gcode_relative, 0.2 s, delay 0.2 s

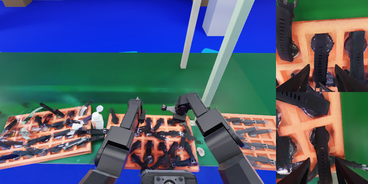R 605 -159 74, 14 3 -99, 97 -22 13, 44. L 590 75 58, 8 -3 -100, -10 -99 3, 44. Camera -8 48 917, 70 2 -71, 2 -100 -1

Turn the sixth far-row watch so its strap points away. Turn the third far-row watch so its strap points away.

T1 G91 G1 X1.4 Y0.4 Z-5.8 A0.0 B0.5 C0.5 S44.7
T2 G91 G1 X0.6 Y0.1 Z-6.2 A0.1 B1.0 C0.4 S45.0
